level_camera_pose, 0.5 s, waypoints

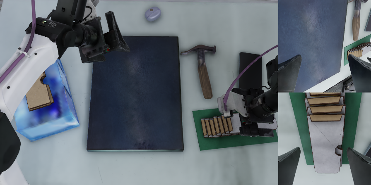R 324 810 254, -31 95 -5, -5 3 100, 84. L -73 705 426, 52 75 41, 82 -57 1, 84. Camera 880, 0 92 39, 100 0 0
R581703313469595495495503600084 L482676356552575541582443501084

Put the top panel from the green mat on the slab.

R578707314466594495491502600085
